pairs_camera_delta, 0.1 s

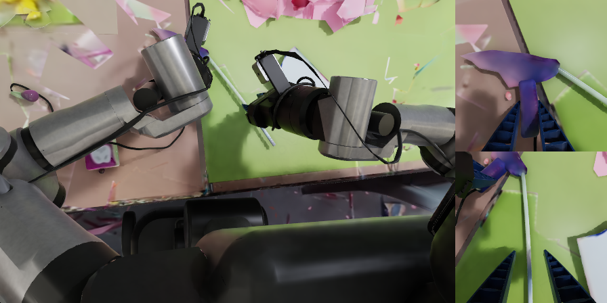R 59 -114 708, -45 -25 86, 79 -57 24, 40. L -102 -188 724, -11 -34 93, 94 26 20, 24. Camera 721, 23 -9 -97

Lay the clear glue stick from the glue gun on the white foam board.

R: position x=+0 y=+0 z=+0 rotation rx=+0.0 ry=+0.0 rz=-0.1 grip=+1 | L: position x=+3 y=-2 z=+2 rotation rx=+0.1 ry=+0.0 rz=-0.4 grip=-24
